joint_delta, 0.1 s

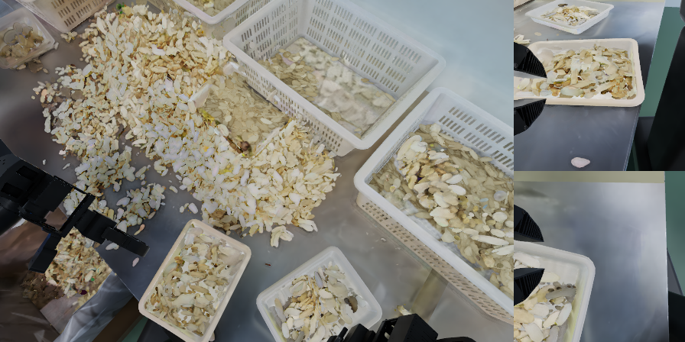R joints 85 -91 -77 -109 -11 -50 94, 245 -366 104, -31 13 -94, 38 92 0, 29. L joints -17 57 -16 -112 -8 -65 -72, 286 143 106, -6 -69 -72, 6 71 -70, 23. Camera 312 -155 815, 36 15 -92, 38 -93 0

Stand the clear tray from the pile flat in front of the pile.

done
